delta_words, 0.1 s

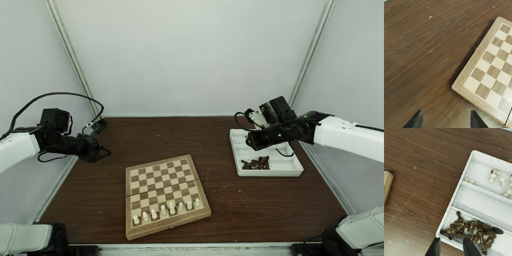R 220 473 501, -25 77 59, 92 -1 40, 26. L -332 492 478, 46 72 52, 77 -3 -64, 49. Camera 656, 0 63 78, 100 1 0

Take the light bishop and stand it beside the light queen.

R right 0 close 1 L right 1 up 7 away 5 tipaway 2 cw 1 tipright 1 open 1
